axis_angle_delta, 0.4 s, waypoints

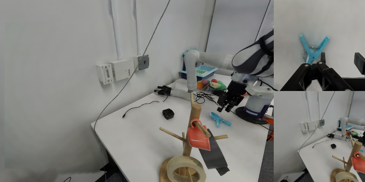R 540 -200 117, 13 19 -97, 42 88 23, 55. Camera 442 468 517, 71 -54 -45, -63 -77 -6

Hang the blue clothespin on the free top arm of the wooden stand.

position: 4.0 -6.0 -3.8; rotation: -0.67 0.54 -0.52 11.2; gripper: 5.6
